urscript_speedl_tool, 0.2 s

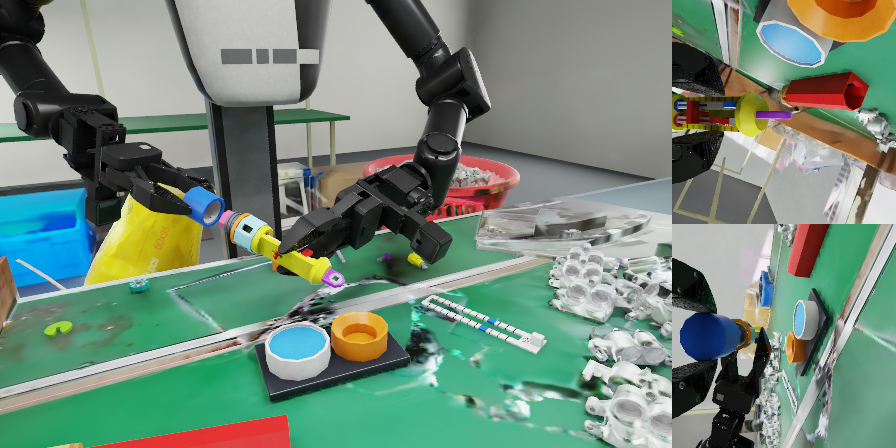R -199 174 562, 84 33 -43, 44 4 90, 46. L -70 225 486, -70 16 -70, 16 -91 -37, 33. Camera 366, -1 34 94, 100 2 0

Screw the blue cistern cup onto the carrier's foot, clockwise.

speedl(in_tool([-0.001, -0.001, 0.018, 0.00, 0.00, 0.00]), a=5) # right
rq_move(173) # right
speedl(in_tool([0.000, 0.000, 0.000, 0.00, 0.00, 0.00]), a=5) # left
rq_move(209) # left
